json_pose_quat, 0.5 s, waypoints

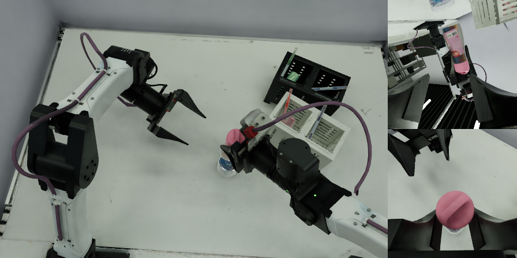R 294 -26 169, 65 70 -31, 73 -68 0, 40. L 318 69 182, -31 -81 -49, 82 -49 29, 71. Camera 20 51 845, 41 2 -91, 6 -100 1
{"right": {"position": [0.294, -0.026, 0.169], "rotation": [0.233, -0.742, -0.324, -0.539], "gripper": 0.040}, "left": {"position": [0.318, 0.069, 0.182], "rotation": [0.353, 0.784, 0.361, -0.360], "gripper": 0.071}}

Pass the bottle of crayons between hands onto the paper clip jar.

{"right": {"position": [0.287, -0.032, 0.126], "rotation": [0.228, -0.753, -0.328, -0.524], "gripper": 0.000}, "left": {"rotation": [0.354, 0.784, 0.361, -0.360]}}
